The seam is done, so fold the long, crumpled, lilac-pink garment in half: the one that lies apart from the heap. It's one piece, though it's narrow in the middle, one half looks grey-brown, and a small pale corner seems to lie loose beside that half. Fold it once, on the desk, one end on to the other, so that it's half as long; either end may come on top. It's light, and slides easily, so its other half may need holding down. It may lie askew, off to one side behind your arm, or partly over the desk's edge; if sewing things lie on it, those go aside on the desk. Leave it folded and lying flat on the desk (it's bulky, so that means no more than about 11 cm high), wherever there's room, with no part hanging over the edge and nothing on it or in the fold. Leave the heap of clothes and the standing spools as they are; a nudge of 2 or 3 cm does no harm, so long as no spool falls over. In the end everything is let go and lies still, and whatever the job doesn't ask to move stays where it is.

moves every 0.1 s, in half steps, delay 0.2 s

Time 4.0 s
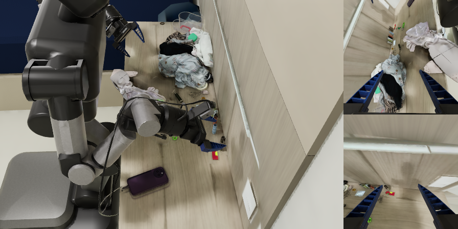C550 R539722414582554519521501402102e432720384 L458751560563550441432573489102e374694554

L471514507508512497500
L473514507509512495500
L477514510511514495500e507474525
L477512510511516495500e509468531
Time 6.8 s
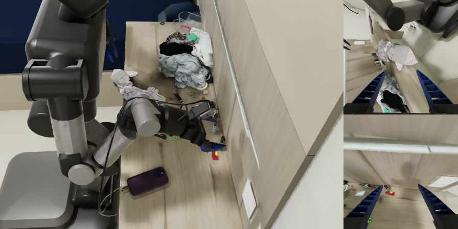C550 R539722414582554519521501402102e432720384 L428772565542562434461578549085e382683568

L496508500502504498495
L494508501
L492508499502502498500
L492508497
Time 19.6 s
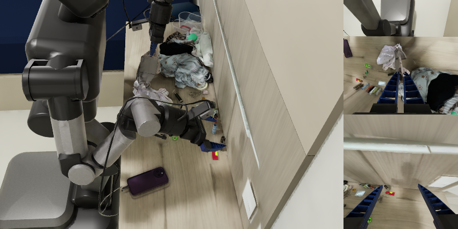C550 R539722414582554519521501402102e432720384 L476741537477594476484520597010e436660583

L509502471514504499490
L509502471514502499490e546502481
L509502471514502499490e548490479
L509502475514502499490
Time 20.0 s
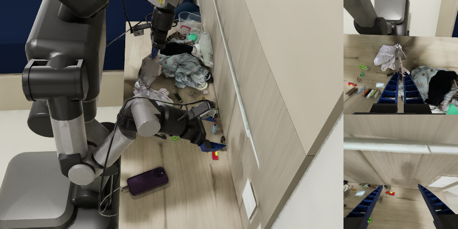C550 R539722414582554519521501402102e432720384 L478741531475596490484506598010e446664579

L507502475514502499490
L507504475514502499490
L509506473514504499490
L509506473514502499490
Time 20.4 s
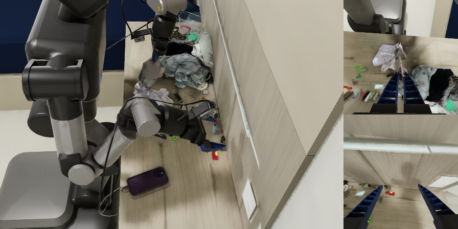C550 R539722414582554519521501402102e432720384 L479742527474597498483497599010e454663576

L509504475514502497490
L509506475514502497490
L509510475514502499490
L509512475516502500491
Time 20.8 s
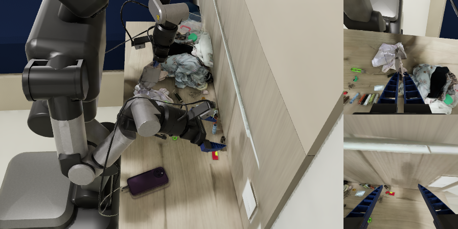C550 R539722414582554519521501402102e432720384 L480743520474596510484486598010e465660568

L509512475516502500490
L506510477514504499491
L505506486508502499491
L504508484508502499491
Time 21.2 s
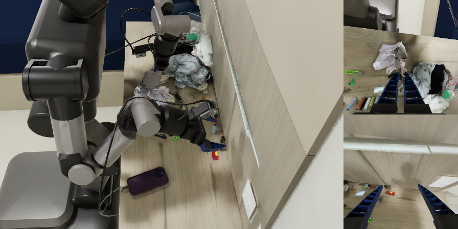C550 R539722414582554519521501402102e432720384 L481745515474595520485475596010e474659558

L506514481510500499491e529482453
L505516474510502499491e532480445
L506514479510502497491
L506516477510502499491
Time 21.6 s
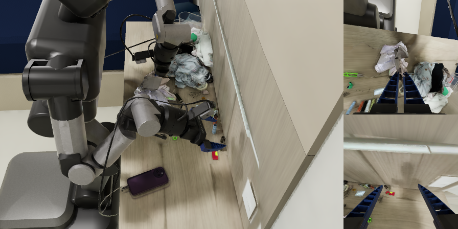C550 R539722414582554519521501402102e432720384 L482747511475593527486469594010e480657550

L506516477512502499491
L504510484506500499491e517480456
L504512484504502498491e515472457
L510514485508502497491
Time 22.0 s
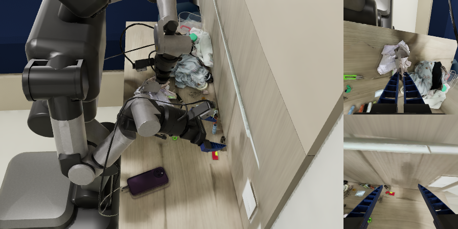C550 R539722414582554519521501402102e432720384 L482750507475591533486463592010e484658540

L504520478508502497491
L502520478506502499491
L502520478506502499491e510494445
L502522478508500499491e510494441
